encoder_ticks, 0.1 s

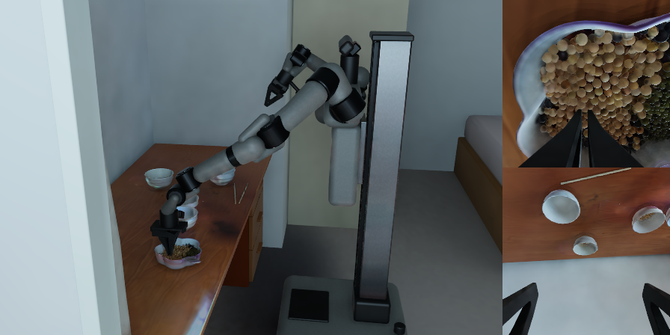R joints 51 82 116 -136 28 -66 -91, 272 -240 370, 55 7 -83, -1 100 8, 89. L joints -53 36 -63 -48 -14 4 -60, 512 357 29, 0 7 -100, -100 0 0, 5. Camera 70 1790 845, 12 -93 -34, -99 -13 0
2634,2985,3366,503,2364,1299,1009,89,1450,2456,1331,1497,1884,2091,1369,5

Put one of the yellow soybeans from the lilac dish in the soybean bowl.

2634,2985,3366,503,2364,1299,1009,89,1410,2495,1300,1443,1923,2115,1348,2
